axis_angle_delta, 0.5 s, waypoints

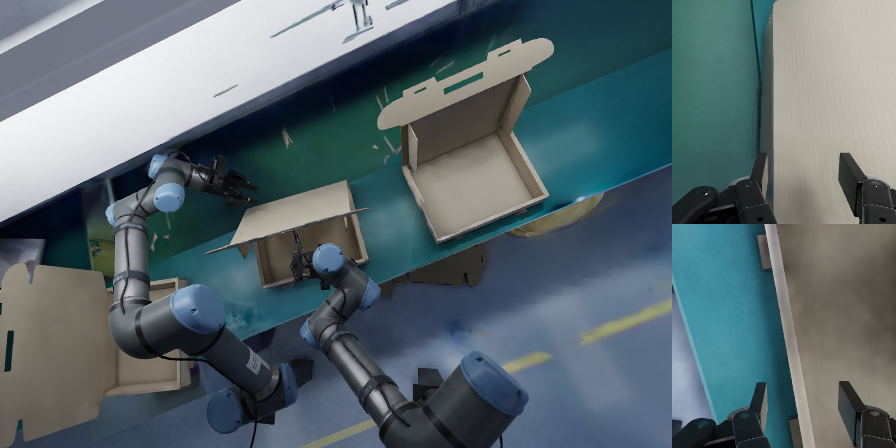R 425 64 112, 0 27 -96, 99 13 4, 50. L 664 300 162, -7 -72 -69, -91 -24 33, 50. Camera 306 -204 1323, 21 18 -96, 5 -98 -18

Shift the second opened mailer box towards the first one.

right position: -0.8 4.1 -2.4; rotation: -0.36 0.20 0.91 9.8; gripper: 5.0
left position: 0.0 0.0 0.0; gripper: 5.0
